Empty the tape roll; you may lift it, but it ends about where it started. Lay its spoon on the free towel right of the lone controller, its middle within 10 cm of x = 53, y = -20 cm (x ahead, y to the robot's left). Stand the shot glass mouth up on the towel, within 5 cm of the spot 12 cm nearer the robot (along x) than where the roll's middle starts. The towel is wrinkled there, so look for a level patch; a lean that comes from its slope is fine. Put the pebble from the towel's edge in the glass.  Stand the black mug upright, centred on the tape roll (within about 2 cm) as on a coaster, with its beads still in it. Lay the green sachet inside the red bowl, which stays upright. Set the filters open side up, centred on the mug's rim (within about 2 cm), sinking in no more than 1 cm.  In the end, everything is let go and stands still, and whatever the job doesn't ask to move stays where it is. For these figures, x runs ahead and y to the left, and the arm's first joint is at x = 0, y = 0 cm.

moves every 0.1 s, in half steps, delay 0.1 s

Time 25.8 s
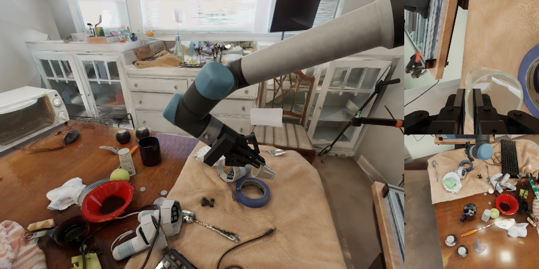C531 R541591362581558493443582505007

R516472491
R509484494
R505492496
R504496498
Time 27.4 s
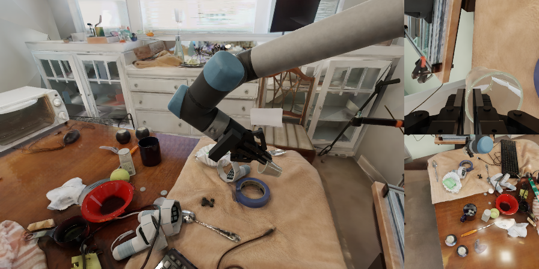C531 R544589361580560494441579516007

R512532493551542518493
R512534493557548519493
R514538493562554523493
R516540491565560525493
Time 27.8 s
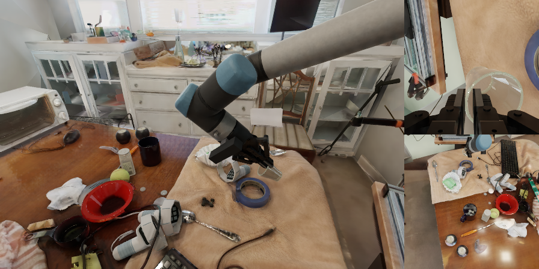C531 R545593360574567494441569542007

R516542491569566527493
R517542490570572528493
R517542490572576530493
R520540489571580531493
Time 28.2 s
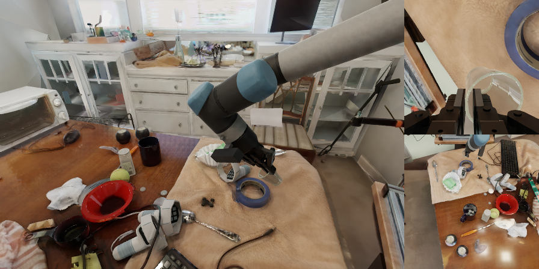C531 R547598359564577496450545574007

R520540489570584533493
R521538487567586533493
R521536487563588536493
R519534486560588536493
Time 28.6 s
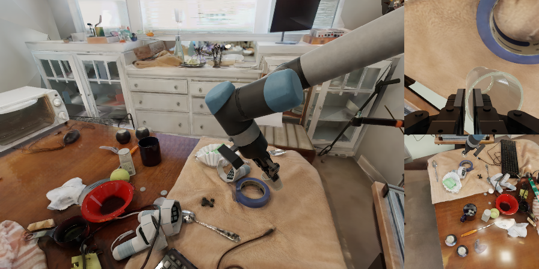C531 R549602357554584499472519594007

R519532486557588537493
R519530486553588536493
R520526485548586535493
R520524485544584535493
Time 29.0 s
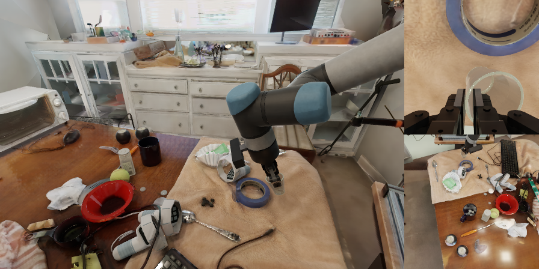C531 R552606355539592504512491599007

R519520486540580534493
R519518486535574534493
R518516488532568531493
R515512489526562530493
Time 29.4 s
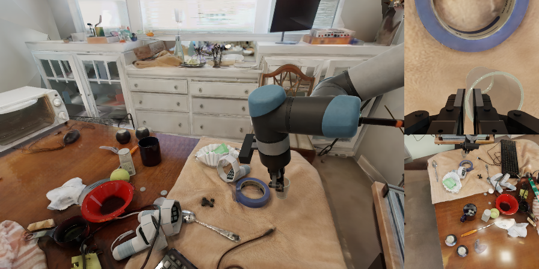C531 R554609354528596508545479587007

R514510490522554527493
R511508491519546522493
R509506494514536519493
R506504495508526513493
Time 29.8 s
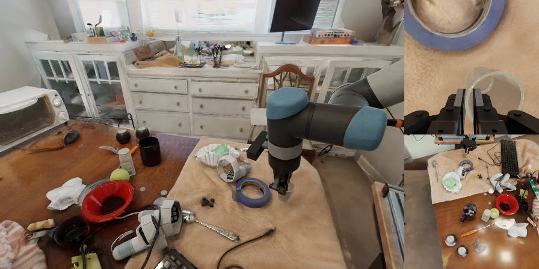C531 R556610352520597512565478573007

R504502498506518509493
R501502498504510505493
R500502500502506501493
hold
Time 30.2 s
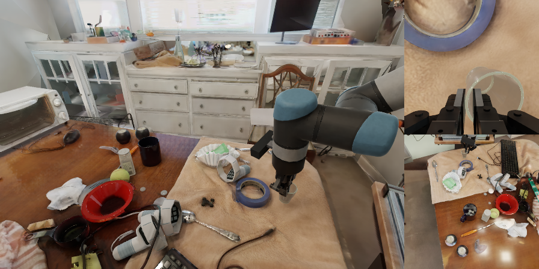C531 R556610352518598513570478568007

hold
hold
hold
R499504502
